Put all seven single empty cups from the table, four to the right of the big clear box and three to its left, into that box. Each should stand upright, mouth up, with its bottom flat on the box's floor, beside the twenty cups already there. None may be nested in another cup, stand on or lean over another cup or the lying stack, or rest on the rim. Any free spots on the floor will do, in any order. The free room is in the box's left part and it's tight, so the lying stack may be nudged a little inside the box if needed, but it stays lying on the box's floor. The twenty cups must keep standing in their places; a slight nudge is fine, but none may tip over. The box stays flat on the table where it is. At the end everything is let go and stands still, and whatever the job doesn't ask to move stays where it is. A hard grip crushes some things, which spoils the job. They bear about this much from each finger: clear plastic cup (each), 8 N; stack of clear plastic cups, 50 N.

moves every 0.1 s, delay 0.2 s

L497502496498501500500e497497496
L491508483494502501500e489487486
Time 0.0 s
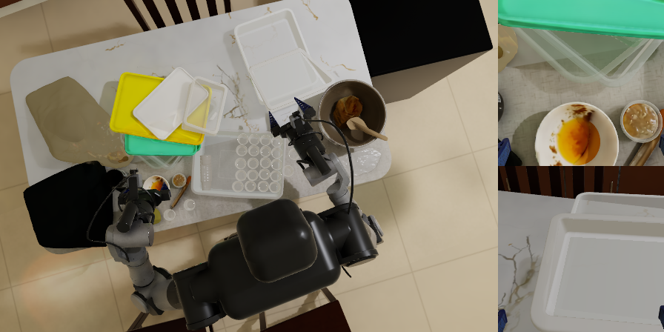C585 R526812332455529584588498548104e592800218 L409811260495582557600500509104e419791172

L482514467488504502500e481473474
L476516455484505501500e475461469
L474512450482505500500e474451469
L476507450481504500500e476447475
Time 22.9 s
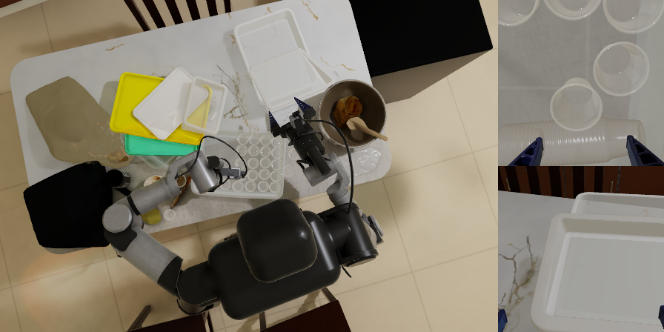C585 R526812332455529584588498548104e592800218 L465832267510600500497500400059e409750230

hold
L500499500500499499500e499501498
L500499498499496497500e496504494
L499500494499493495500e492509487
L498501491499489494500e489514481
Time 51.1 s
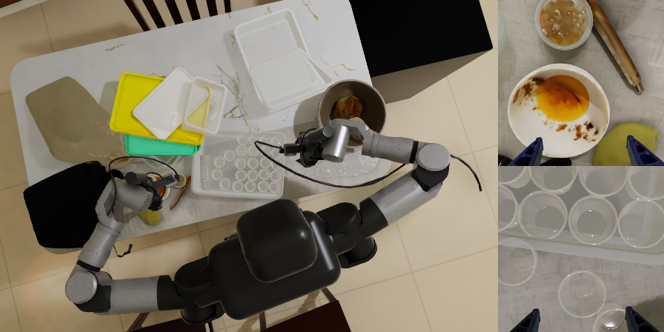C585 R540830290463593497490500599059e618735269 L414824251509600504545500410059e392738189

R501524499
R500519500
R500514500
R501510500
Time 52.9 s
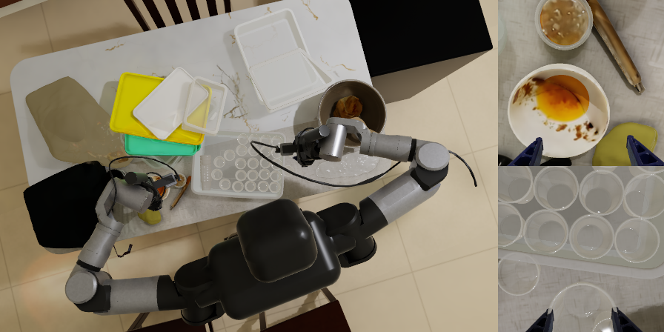C585 R537824289463593496489500599041e617734271 L414824251509600504545500410059e392738189

hold
hold
R499500501499501500500e499501501
R495501503499503500500e497505504
R488503507499506501500e493510508
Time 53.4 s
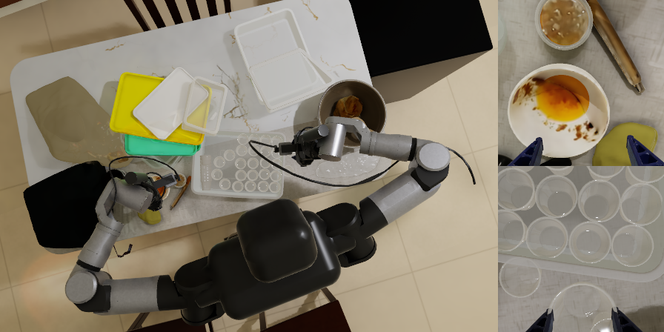C585 R536822289463593496489500599041e617733271 L414824251509600504545500410059e392738189

R481504509498508502500e489514512
R475506511497510502500e484518516
R470507512496512501500e479521520
R465507512496513501500e473521522
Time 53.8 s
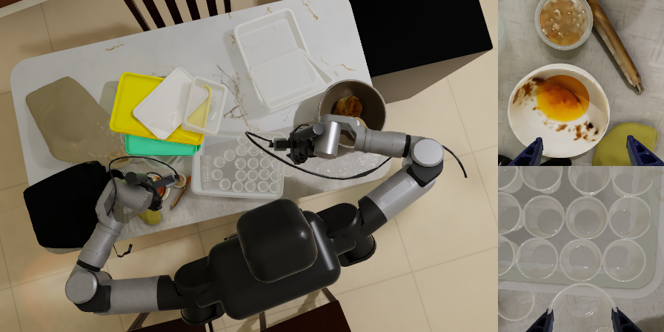C585 R530823292461592497499503600041e613737275 L414824251509600504545500410059e392738189

R460507512496514501500e468520523
R456508509496514500500e462519524
R454508507496514499500e456517523
R452507505497513498500e452514521
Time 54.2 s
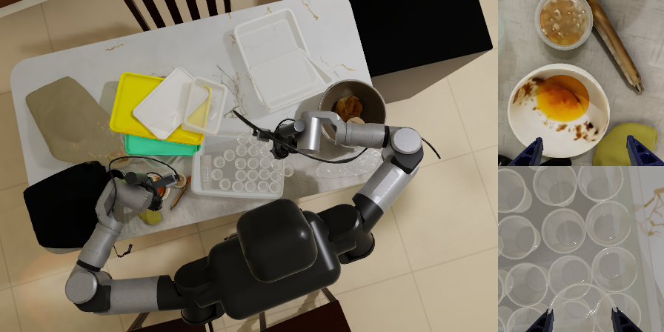C585 R515826296460592499520509598041e602746284 L414824251509600504545500410059e392738189

R452505504499513497500e448510519
R452504501500513497500e446506515
R454503499501513497500e446503511
R457502498502512497500e447500507
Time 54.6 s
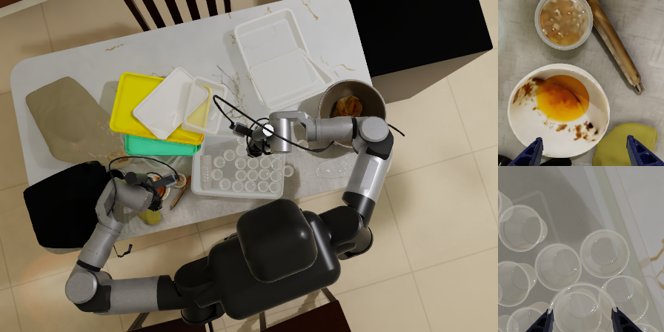C585 R495829297463593504539512591041e582751292 L414824251509600504545500410059e392738189

R460501497503511497500e449497503
R464500498505510497500e452495500
R468499497506509498500e457495497
R473498497505508499500e464495496
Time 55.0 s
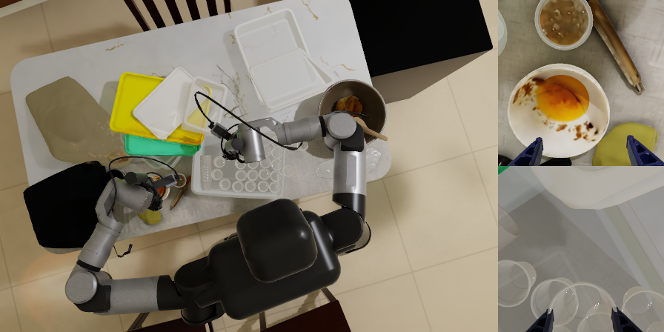C585 R478830296468594513556508583041e561751294 L414824251509600504545500410059e392738189

R479498498504506499500e472495495
R485498500504505499500e479496496
R491499500503503500500e488498497
R496500500e496499499
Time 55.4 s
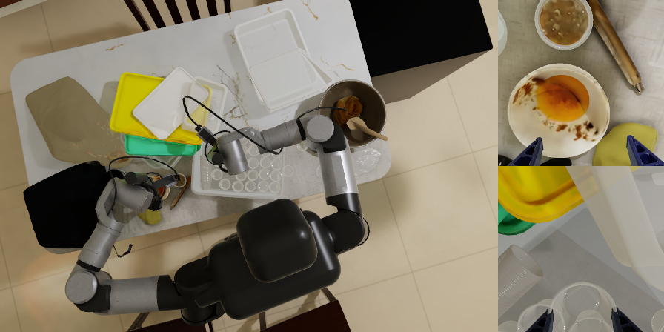C585 R467829294472593522564501577041e547749293 L414824251509600504545500410059e392738189

hold
hold
hold
hold
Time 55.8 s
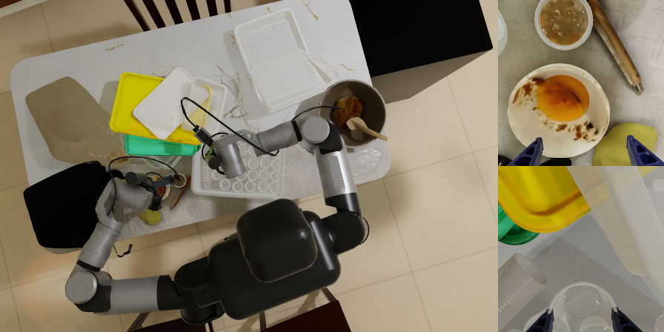C585 R466829294472593525566500575041e545749292 L414824251509600504545500410059e392738189

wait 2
R501511500
R501522500
R502528498
R501528499
R502522499
R502517500
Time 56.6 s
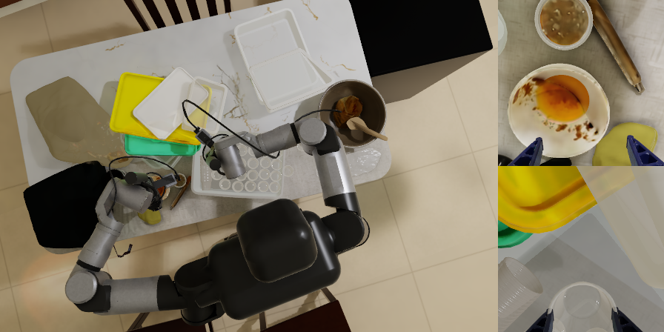C585 R465837295471593525566500576041e544753291 L414824251509600504545500410059e392738189

R501510500
R501506499
R500503499500500500509
R500502499499500500509
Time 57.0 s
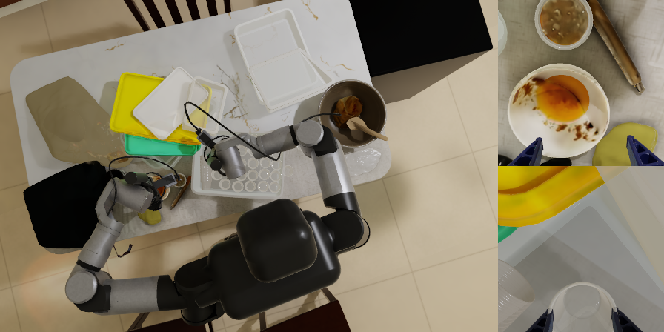C585 R466843295472593525566500575041e544756290 L414824251509600504545500410059e392738189

R501501500499500500506
hold
hold
hold
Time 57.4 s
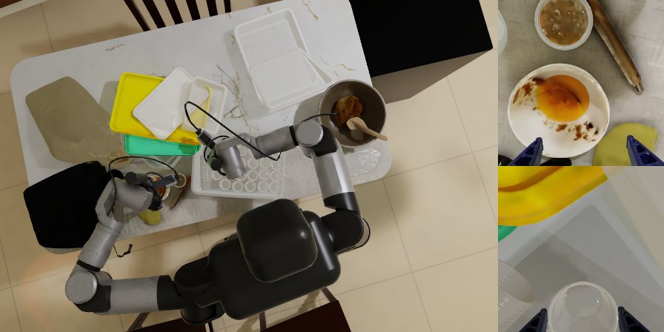C585 R466843294472593524566500575049e544756290 L414824251509600504545500410059e392738189

R501489500
R500478500
R507461501501499500511
R516452501501499500511
R510469501501500501507
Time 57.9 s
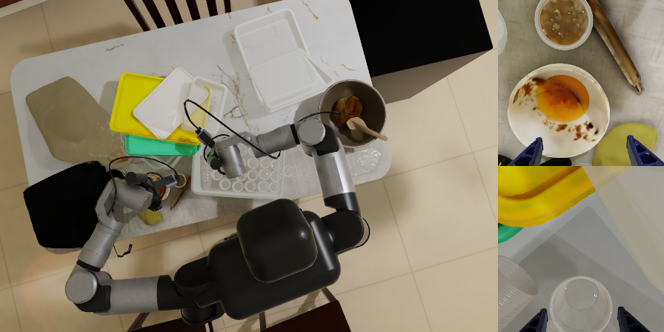C585 R467837294472593524566500575051e545754291 L414824251509600504545500410059e392738189

R501490499
hold
hold
hold
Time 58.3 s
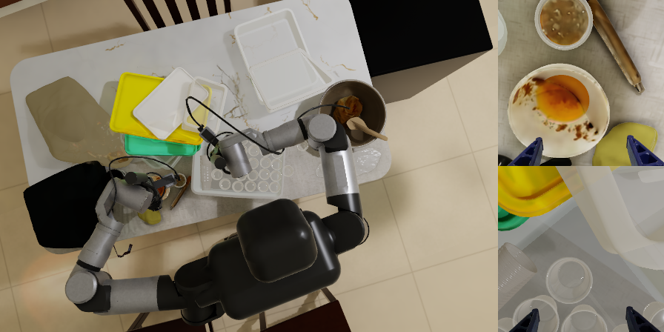C585 R470827295472593525565500576060e549748293 L414824251509600504545500410059e392738189

R505501502499502500500e504501501
R519503506498508500500e516503503
R538506513497516501500e533506504
R555509516497521501500e548507503
R570510515496525501500e559507499
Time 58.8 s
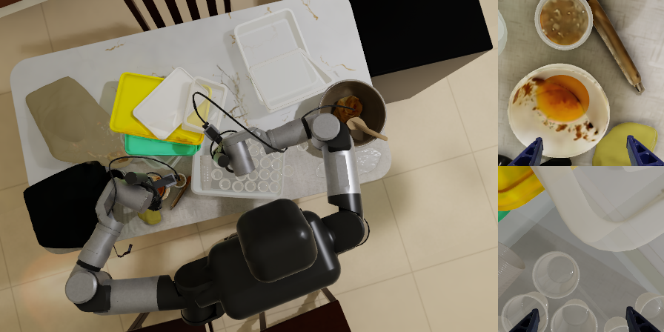C585 R475828297473593525572502570060e554749294 L414824251509600504545500410059e392738189

R581510511497528500500e566505494
R588508506498530499500e567500487
R588505499499529499500e566495481
R585501494501527498500e561490477
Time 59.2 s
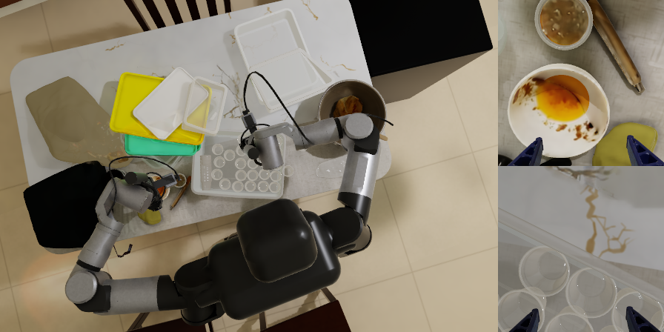C585 R506832303484594530593505536060e578750293 L414824251509600504545500410059e392738189

R578498489502524497500e551487475
R564496486502520497500e540486477
R547495487502514498500e529487481
R528496492501508499500e517491488
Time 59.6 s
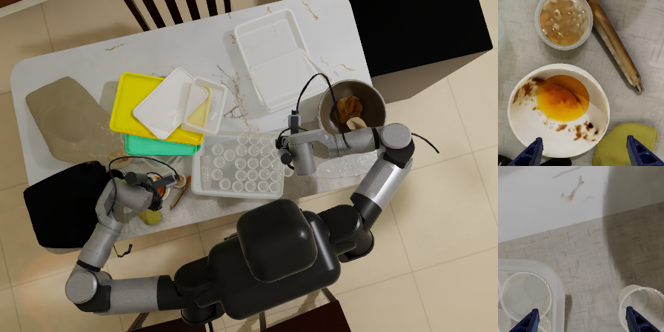C585 R540832302500593536600501498060e601747284 L414824251509600504545500410059e392738189

R511498497500503500500e507496495
hold
hold
hold
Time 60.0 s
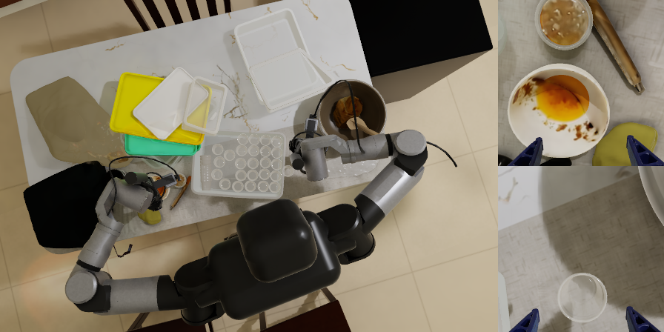C585 R550831299505593537599500487060e608744280 L414824251509600504545500410059e392738189

hold
R500515499
R500530499
R501526497
R502518499
R500516501
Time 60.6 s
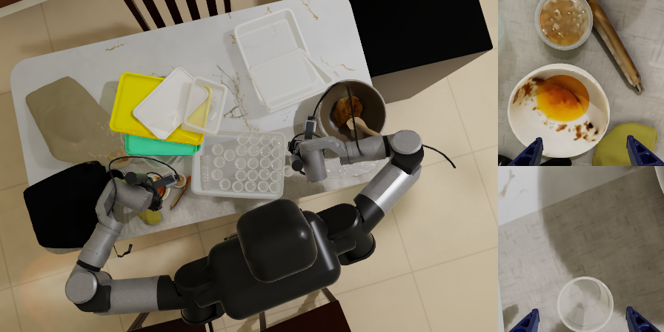C585 R550838299504593537599500488060e608747279 L414824251509600504545500410059e392738189

R501514499
R500510499
R500506500500501500478
R500503500500501500478
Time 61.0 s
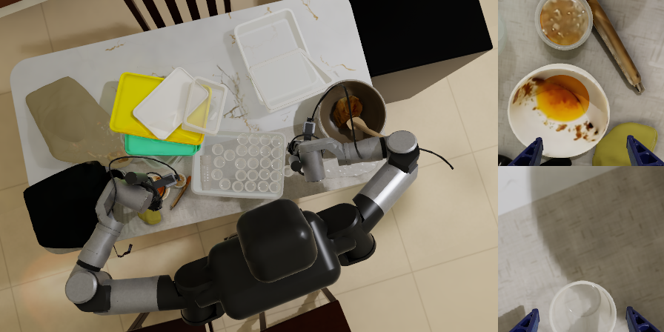C585 R550843299504593537599500488060e607751279 L414824251509600504545500410059e392738189

R500501501500500500488
hold
hold
hold
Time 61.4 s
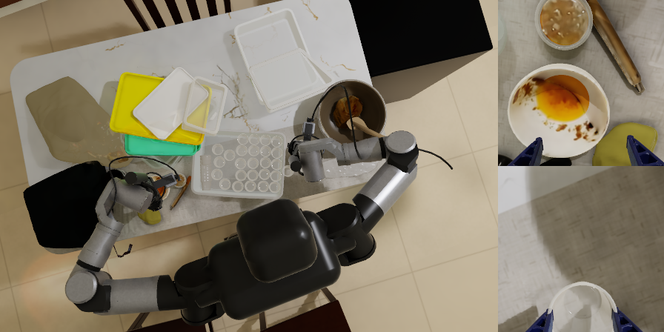C585 R550844299504593537599501487041e607751279 L414824251509600504545500410059e392738189

R500479500
R500457500
R491450504
R484455503
R484465503
R487473503
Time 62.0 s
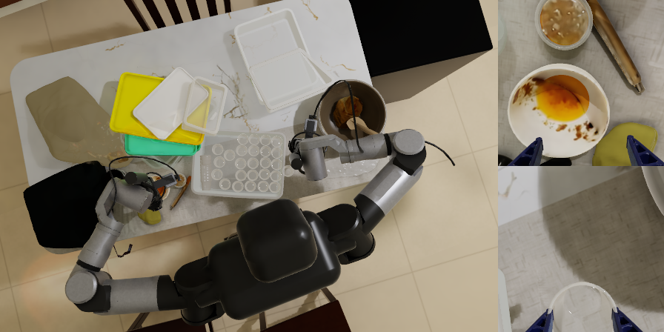C585 R549829298505593535599500487041e607743280 L414824251509600504545500410059e392738189

R493486501
R497495501
hold
hold
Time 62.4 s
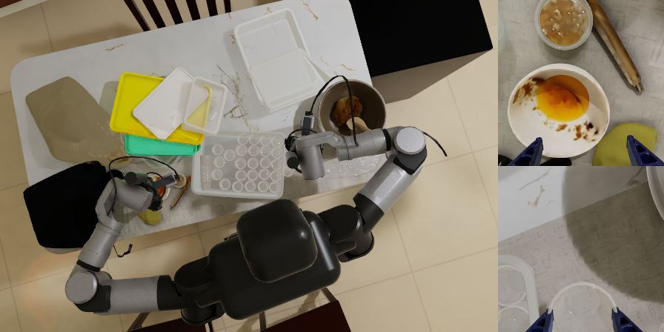C585 R545821299504593536599500488041e604740283 L414824251509600504545500410059e392738189

R497500500500499500500e497502502
R488502502499495500500e492504505
R476505505498490501500e486507509
R466507507498486501500e481509512
R458508508497482501500e475511514
